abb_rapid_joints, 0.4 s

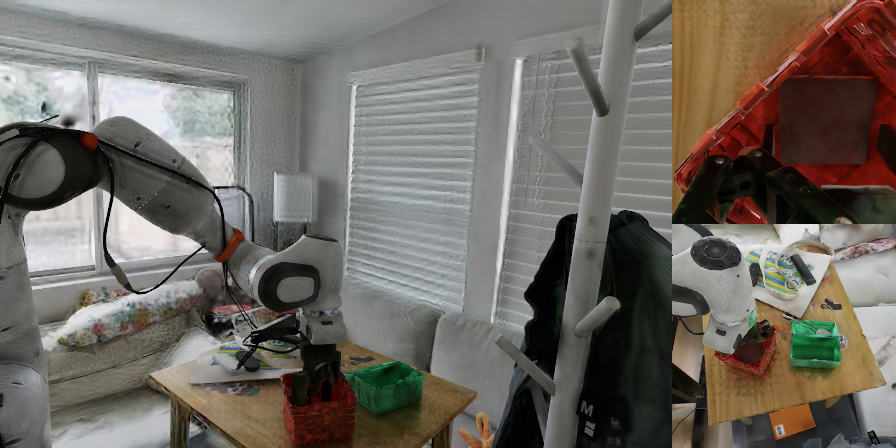R joints -5 -5 -4 -136 -1 132 60, 481 -80 35, 0 -1 -100, 93 37 -1, 76. Camera -9 -703 519, 63 76 -14, 77 -63 4
MoveAbsJ [-5.3,-4.8,-4.0,-136.4,-1.4,131.6,60.2], vmax, fine, tool0;
g_MoveTo 76.1;

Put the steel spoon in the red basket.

MoveAbsJ [-5.3,-5.4,-4.0,-136.6,-0.7,131.5,59.8], vmax, fine, tool0;
g_MoveTo 75.9;
